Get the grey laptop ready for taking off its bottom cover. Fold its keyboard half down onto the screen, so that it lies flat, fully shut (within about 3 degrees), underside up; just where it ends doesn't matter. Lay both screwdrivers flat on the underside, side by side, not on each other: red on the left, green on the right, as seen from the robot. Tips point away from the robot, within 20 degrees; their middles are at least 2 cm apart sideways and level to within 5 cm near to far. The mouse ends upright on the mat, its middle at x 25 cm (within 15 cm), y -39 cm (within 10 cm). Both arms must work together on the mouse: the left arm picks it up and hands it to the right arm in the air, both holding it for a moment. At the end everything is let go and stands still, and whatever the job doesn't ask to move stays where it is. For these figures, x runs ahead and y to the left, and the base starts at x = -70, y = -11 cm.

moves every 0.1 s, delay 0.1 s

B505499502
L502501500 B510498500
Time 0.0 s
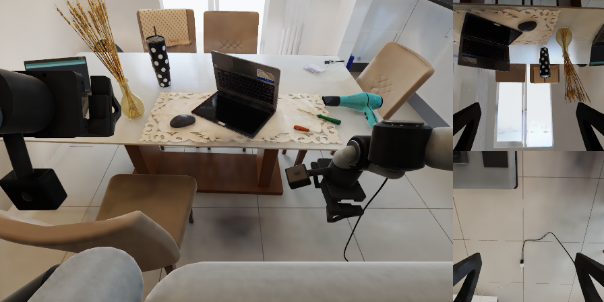C546 R558618318498600498499502600089e615531267 L451550315499563577400500498089e415567226

L502501500 B514497500
B518496500
B518495499
B519495499
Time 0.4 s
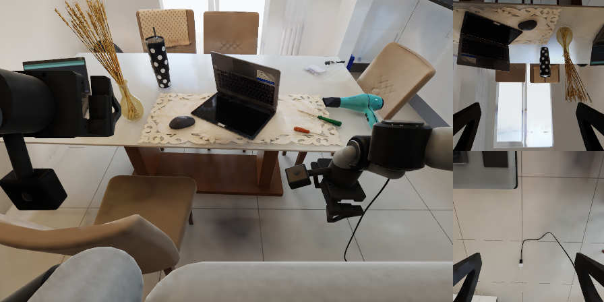C545 R558616322498600498499502600089e615529271 L451548319499563577400500498089e415564230

B519495499
B519495500
B519495500
B519495499
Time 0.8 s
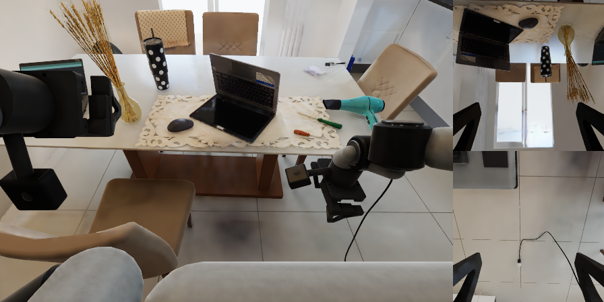C546 R557616318498600498499502600089e614529268 L450548316499563577400500499089e413565227

B519495499
B519495499
B519495500
B519495500
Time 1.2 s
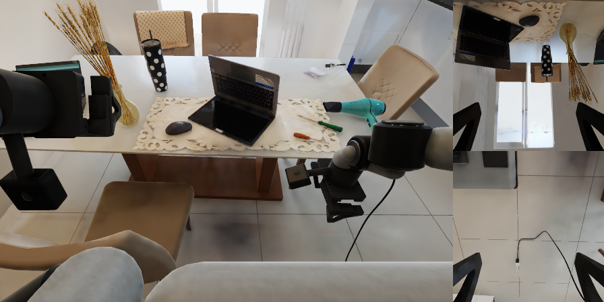C546 R556612324498600498499502600089e614525273 L449544321499563577400500499089e413561233

B519495499
B519495499
B519495499
B518495499
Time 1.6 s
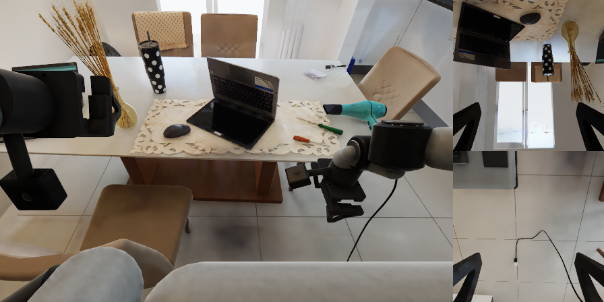C546 R556614314498600498499502600089e613527263 L449546312499563577400500499089e413563223

B518495499
B518495499
B519495499
B519495499
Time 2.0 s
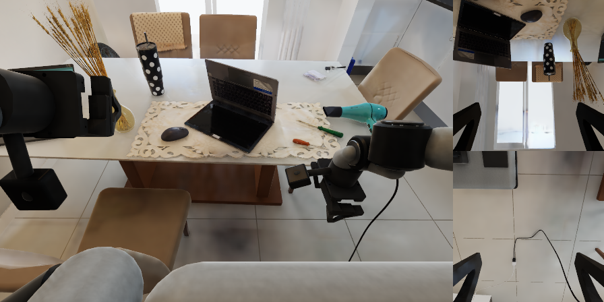C545 R556614320498600498499502600089e613527270 L449546318499563577400500499089e413562229

B519495499
B519495499
B519495499
B519495498
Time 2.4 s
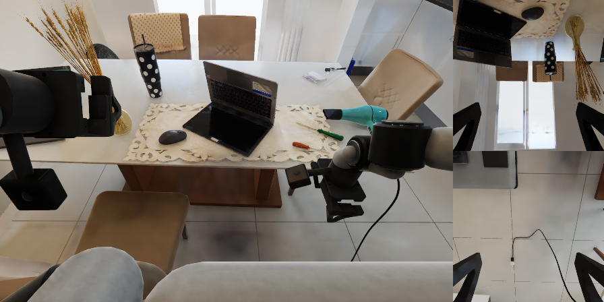C545 R560617321498600498499502600089e617530270 L453549318499563577400500499089e416566229

B519495498
B519495499
B519495499
B519495499
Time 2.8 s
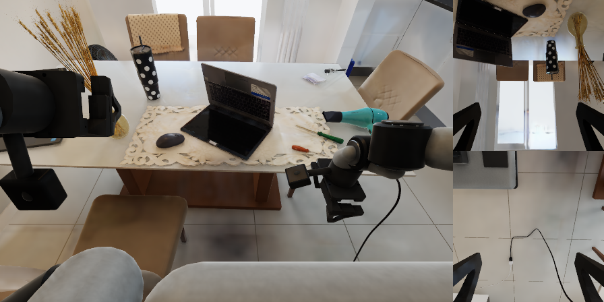C545 R556616319498600498498502600089e613529268 L449548315498563577400500498089e413564226

B519495499
B519495499
B519495499
B519495499
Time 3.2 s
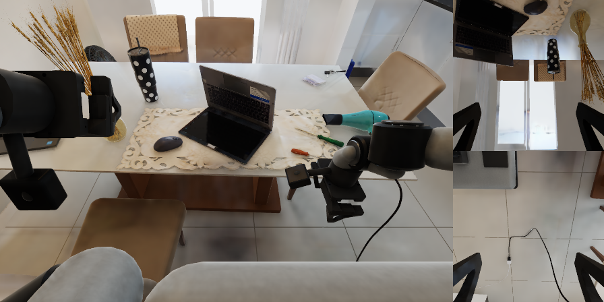C546 R557618319498600498498502600089e615531269 L450550316498563577400500498089e415566226

B519495499
B519495499
B519495499
B519496498
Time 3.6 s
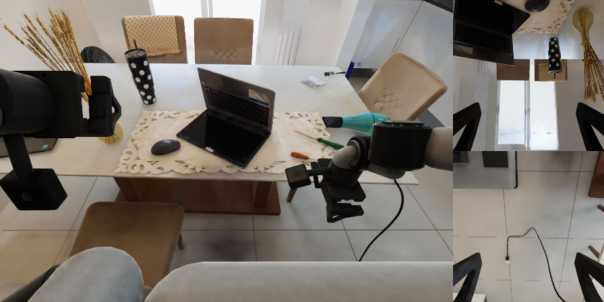C546 R559615318498600498499502600089e616528267 L452547316499563577400500499089e415564227

B518496498
B518495499
B518495499
B519495499
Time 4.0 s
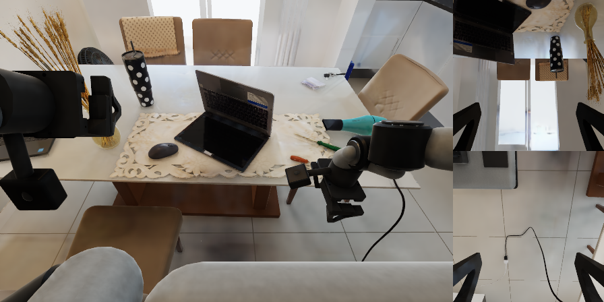C546 R559615319498600498499502600089e616528268 L451547317499563577400500499089e415564229

B519495499
B519495499
B519495499
B519495499
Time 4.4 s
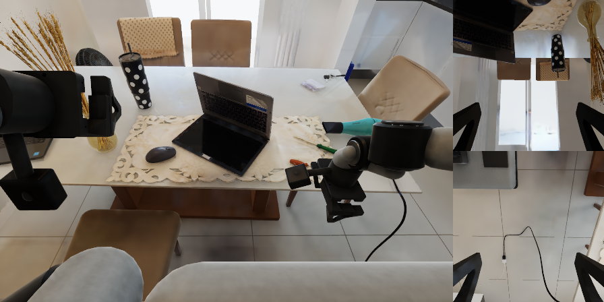C546 R558616319498600498499502600089e616529269 L451548317499563577400500499089e415565228

B519495499
B519495499
B519495499
B519495499
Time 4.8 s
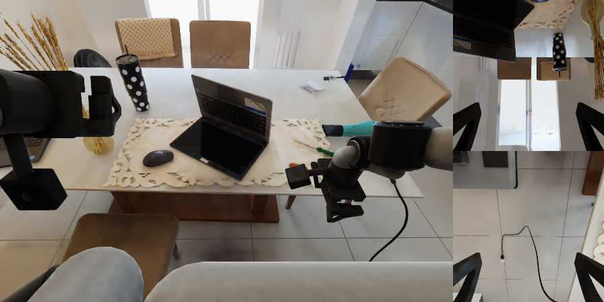C546 R557616319498600498500502600089e614529268 L450548317499563577400500499089e413565228

B519495499
B519495499
B519495498
B519495498
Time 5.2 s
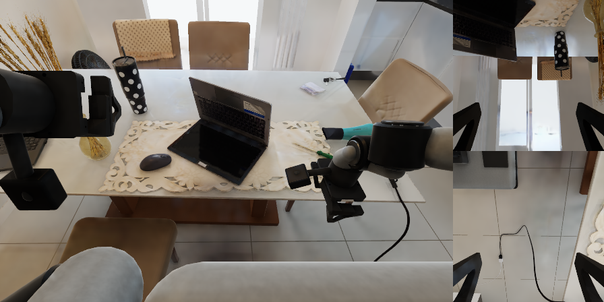C546 R556616321498600498498502600089e614529270 L449548318498563577400500498089e413565229

B519495499
B519495499
B519495499
B519495499
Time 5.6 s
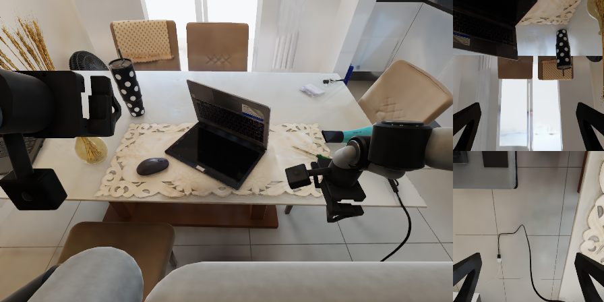C547 R558616316498600498498502600089e615529265 L451548313498563577400500498089e415565224

B519495499
B519495499
B518495499
B518495499
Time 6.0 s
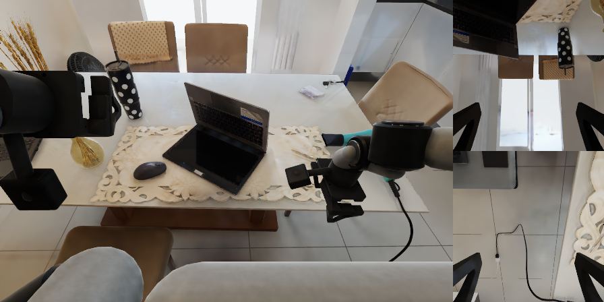C546 R557617316498600498499502600089e614530266 L450549314499563577400500499089e413566226

B518495499
B519496499
B519496498
B519495498
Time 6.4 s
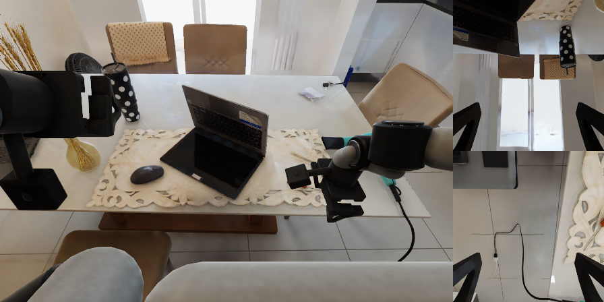C546 R557616319498600498498502600089e615529269 L450548316498563577400500498089e415565226

B519495499
B519495499
B519495499
B519495499
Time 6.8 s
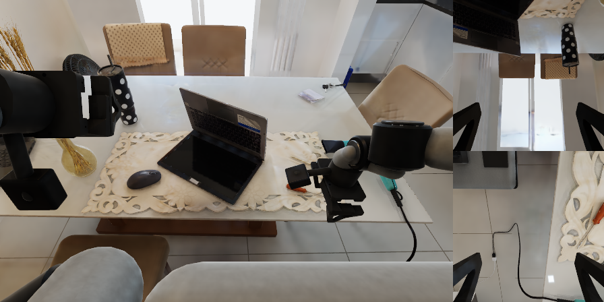C546 R556615320498600498498502600089e614528270 L449547317498563577400500498089e414564228

B519495499
B519495499
B519495499
B519495499
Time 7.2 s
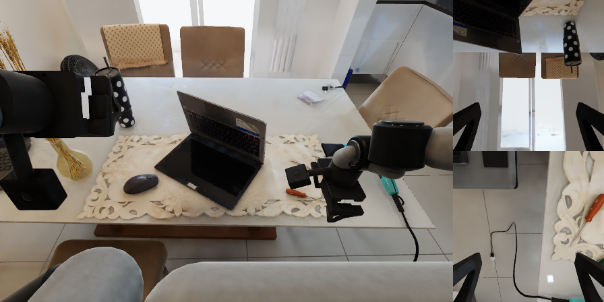C545 R556617321498600498499502600089e614530270 L449549319499563577400500499089e413566230

B519495499
B519495499
B519495499
B519495499
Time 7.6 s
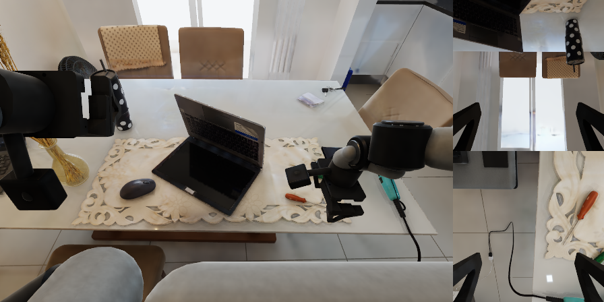C546 R559616319498600498499502600089e616529268 L452548316498563577400500498089e416565227

B519495499
B519495499
B519495499
B519495499
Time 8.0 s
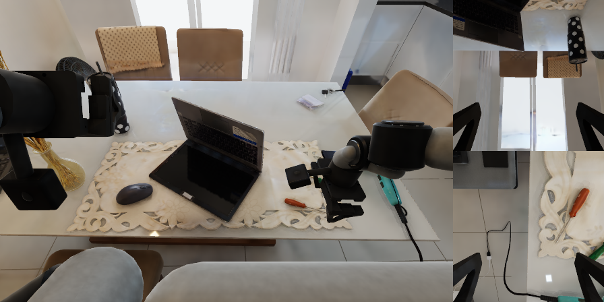C546 R558615319498600498499502600089e615528269 L451547317499563577400500499089e414564228

B519495498
B518495498
B518495499
B518496499
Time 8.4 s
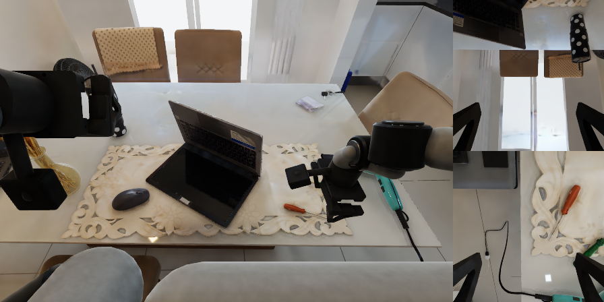C546 R559616323498600498499502600089e616529273 L452548321499563577400500499089e416564232

B519496499
B519495499
B519495499
B519495499
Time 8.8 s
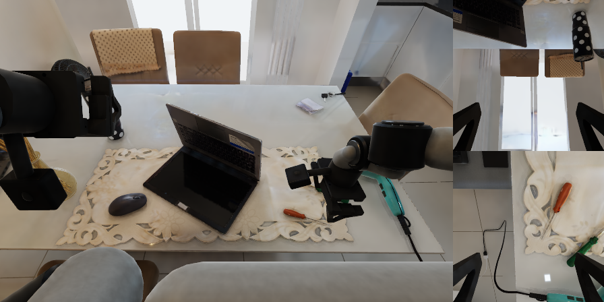C546 R556616320498600498498502600089e614529270 L449548316498563577400500498089e414565227

B519495499
B519495499
B519495499
B519495499
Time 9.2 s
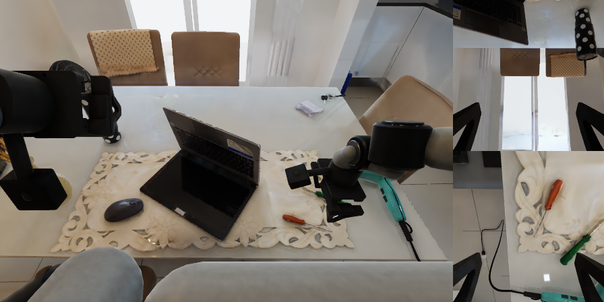C546 R561612322498600498499502600089e619525271 L454544319499563577400500498089e418561230

B519495499
B519495499
B519495499
B519495499
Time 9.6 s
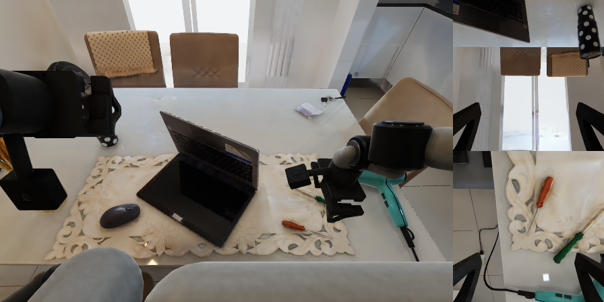C546 R555618321498600498499502600089e612531271 L448550319499563577400500499089e411566230

B519495498
B519495498
B519495499
B519495499
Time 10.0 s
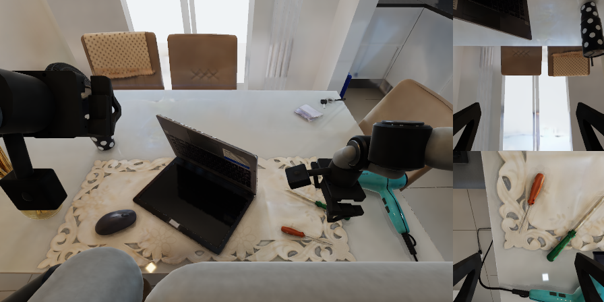C546 R558617320498600498499502600089e616530269 L451549317499563577400500499089e415565228

B519495499
B514497499
B509498499
hold
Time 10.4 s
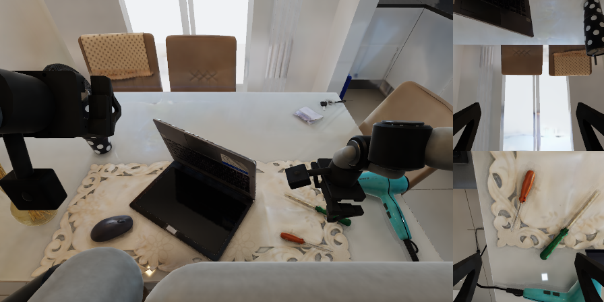C546 R559617317498600498499502600089e617530266 L452549315499563577400500499089e416565226

hold
hold
hold
L502502503499499499466
L503503505498497499466
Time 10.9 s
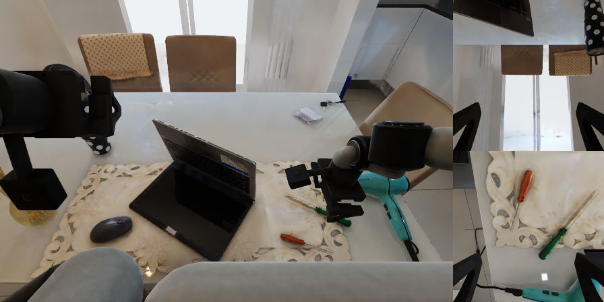C546 R559617317498600498499502600089e617530266 L452548315499563578400500499082e416565226

L508507512494494497480
L512512517491491497500
L519518523486488495500
L522521528484485493500
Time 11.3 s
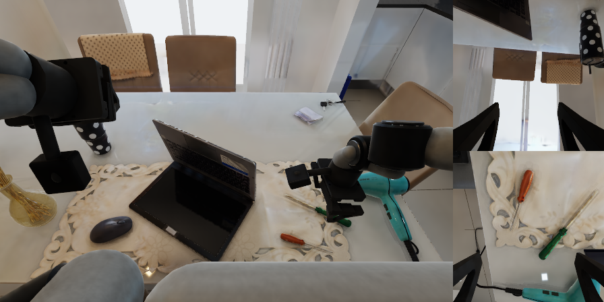C546 R559617317498600498499502600089e617530266 L455550321494569572401505486054e413559231

L526527534482482491500
L528531538480480490500
L529538540480479489500
L529541541481477487500
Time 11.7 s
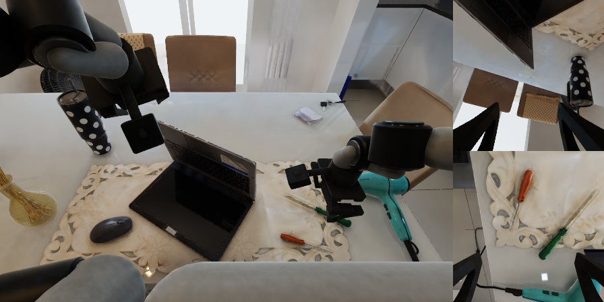C546 R559617317498600498499502600089e617530266 L465561335490586549411514457054e411544248

L529547537483479486500
L528549534484480485500e519468549
L524548527487483486500e519474541
L519538525491486489500
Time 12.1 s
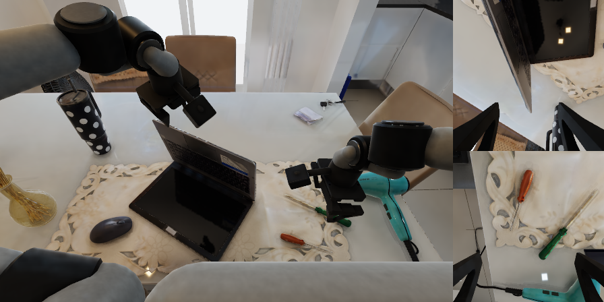C546 R559617317498600498499502600089e617530266 L475581350498597524432516428054e416532268

L517525522495489491500
L512529515494490492500
L508525507495493495500e512489515
L504515506497495497500e510483511
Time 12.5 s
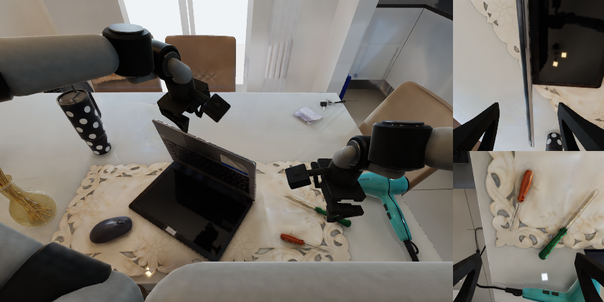C546 R559617317498600498499502600089e617530266 L481592358508598517446518418054e422529278

L503501505
L505495503
L502499501
hold
